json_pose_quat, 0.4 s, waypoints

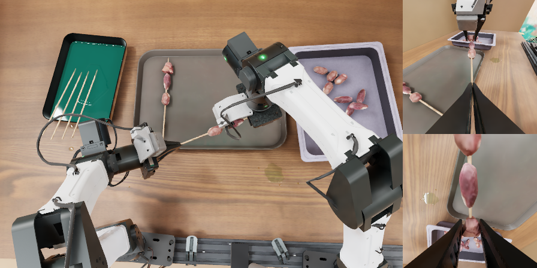R 331 -14 119, 4 -5 -100, 89 45 1, 30. L 236 170 105, 43 -84 -33, -89 -46 0, 3. Camera 32 53 880, 29 7 -95, 11 -99 -4
{"right": {"position": [0.331, -0.014, 0.119], "rotation": [0.029, 0.523, 0.852, -0.010], "gripper": 0.030}, "left": {"position": [0.236, 0.170, 0.105], "rotation": [0.302, 0.698, -0.425, 0.491], "gripper": 0.003}}

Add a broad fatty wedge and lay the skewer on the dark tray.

{"right": {"position": [0.328, -0.008, 0.119], "rotation": [0.017, 0.524, 0.852, -0.003], "gripper": 0.027}, "left": {"rotation": [0.302, 0.698, -0.424, 0.491], "gripper": 0.000}}
